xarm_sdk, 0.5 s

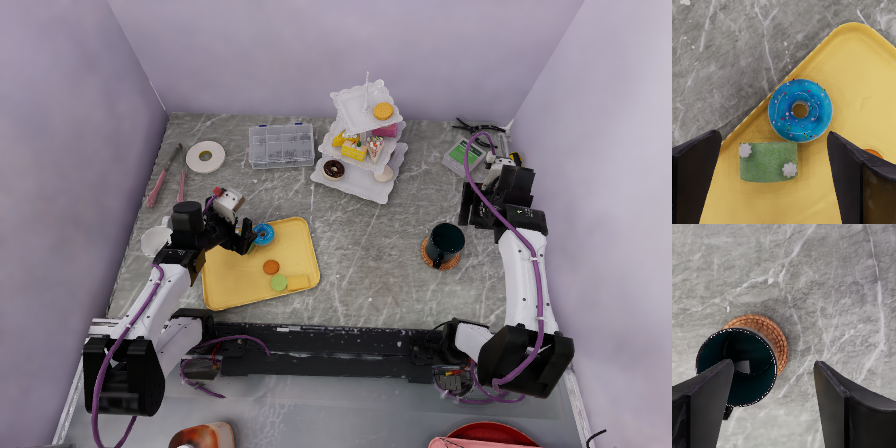R 292 -344 173, 64 -2 -77, -4 -100 -1, 63. L 274 237 97, 73 -44 -52, -50 -86 2, 79. Camera -161 -13 972, 46 1 -89, 4 -100 1
right.set_servo_cartesian([292.3, -344.4, 173.4, -179.5, -40.0, -2.8])
right.set_gripper_position(590)
left.set_servo_cartesian([273.9, 237.4, 97.1, 177.6, -58.6, -28.2])
left.set_gripper_position(743)

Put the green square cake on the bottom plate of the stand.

right.set_servo_cartesian([292.3, -344.3, 173.5, -179.5, -40.1, -2.7])
right.set_gripper_position(582)
left.set_servo_cartesian([261.1, 246.4, 82.6, 180.2, -57.7, -29.6])
left.set_gripper_position(747)
